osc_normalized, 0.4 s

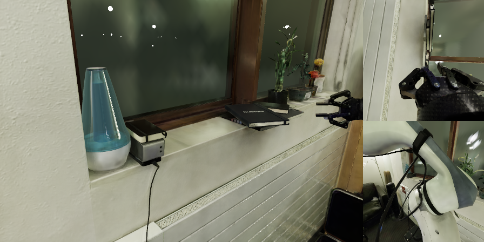R 633 -258 43, 89 44 -13, 11 5 99, 37. Camera 317 683 278, 72 -62 -31, -65 -76 0

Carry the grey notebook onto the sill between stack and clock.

[-0.001, 0.000, 0.002, -0.001, -0.001, -0.001, 0.16]
